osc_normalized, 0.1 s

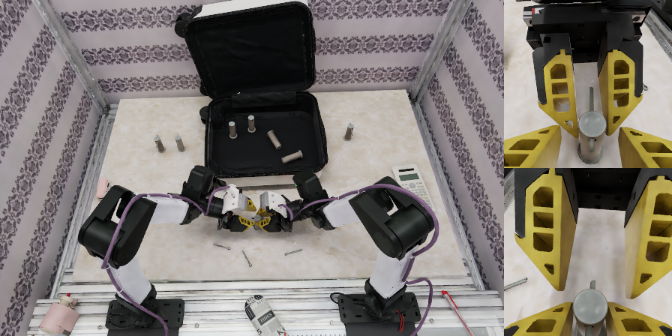R 238 -5 54, -1 90 -43, 100 1 0, 20. L 241 18 70, -9 -91 -40, -100 10 1, 37. Camera -174 -15 977, 54 3 -84, -2 -100 -4

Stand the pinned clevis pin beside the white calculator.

[-0.002, 0.004, -0.001, 0.000, 0.000, 0.000, 1.00, 0.007, 0.049, 0.027, 0.003, 0.007, 0.021, -0.09]
